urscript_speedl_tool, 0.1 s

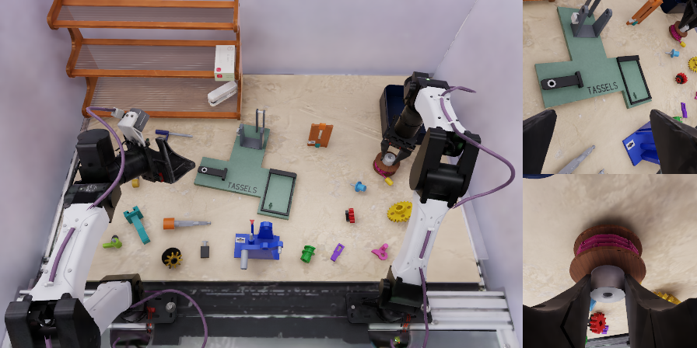R 378 913 560, 0 100 -1, 87 -1 -50, 30. L -188 753 452, 65 35 67, 74 -49 -45, 90. Camera 966, 1 88 48, 100 -1 0

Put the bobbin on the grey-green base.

speedl(in_tool([0.003, 0.006, 0.004, -0.03, -0.03, 1.24]), a=5) # right
rq_move(255) # right
speedl(in_tool([0.000, 0.000, 0.000, 0.00, 0.00, 0.00]), a=5) # left
rq_move(0) # left
